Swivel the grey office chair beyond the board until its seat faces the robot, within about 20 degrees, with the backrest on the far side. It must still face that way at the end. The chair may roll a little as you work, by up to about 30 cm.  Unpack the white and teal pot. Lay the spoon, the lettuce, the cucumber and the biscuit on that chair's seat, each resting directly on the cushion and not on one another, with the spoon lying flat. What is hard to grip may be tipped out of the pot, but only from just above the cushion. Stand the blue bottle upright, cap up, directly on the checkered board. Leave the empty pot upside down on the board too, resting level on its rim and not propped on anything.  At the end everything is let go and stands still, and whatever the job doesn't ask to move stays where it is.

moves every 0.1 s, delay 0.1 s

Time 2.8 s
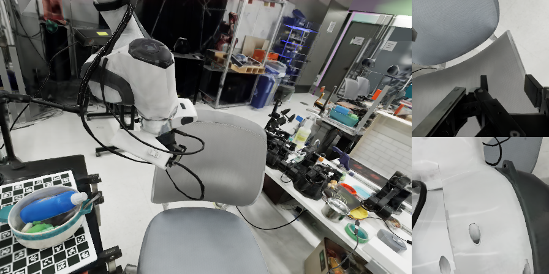C529 R490598372510593536406498533049e411458314

R516538518504490496500
R514542521503493497500
R513543525502495498500
R512539526502497498500
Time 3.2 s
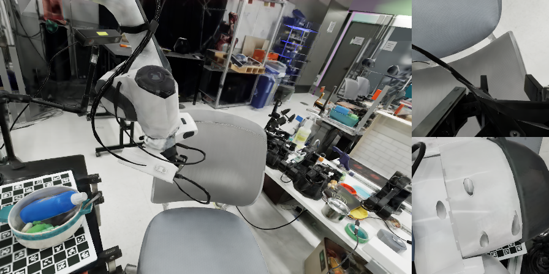C529 R491609376509592539403498525049e419464320

R511535531501499498500
R510532535
R510524536
R509518536
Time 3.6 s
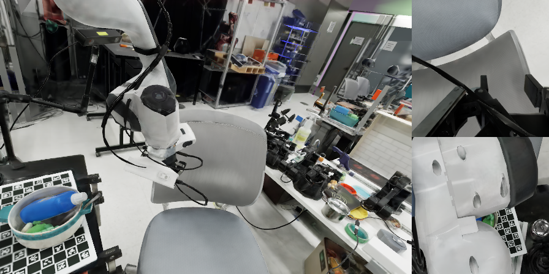C529 R491619385508592539403498524049e426471326

R509510530
R508504526
R509500523501502498500
R509499522501503498500
